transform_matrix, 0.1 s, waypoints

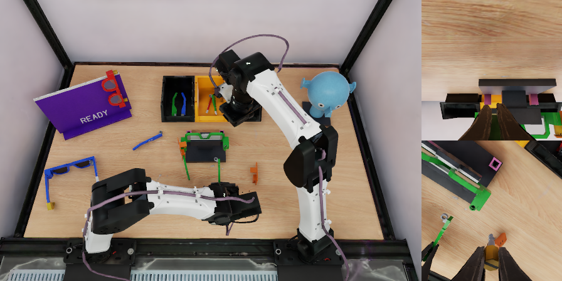R 341 -91 199, 6 4 -100, 60 -80 0, 12. L 191 -44 65, 70 1 -71, -1 100 0, 6. Camera -164 -6 964, 50 -1 -87, 0 -100 1
right matrix: 0.800 0.597 0.058 0.341 0.596 -0.802 0.039 -0.091 0.069 0.003 -0.998 0.199; gripper: 0.012
left matrix: -0.713 -0.012 0.701 0.191 -0.007 1.000 0.009 -0.044 -0.701 0.001 -0.713 0.065; gripper: 0.006

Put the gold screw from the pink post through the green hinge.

right matrix: 0.287 0.957 0.033 0.317 0.958 -0.288 0.018 -0.089 0.027 0.027 -0.999 0.191; gripper: 0.000
left matrix: -0.718 -0.024 0.695 0.215 -0.023 1.000 0.010 -0.082 -0.695 -0.008 -0.719 0.065; gripper: 0.000
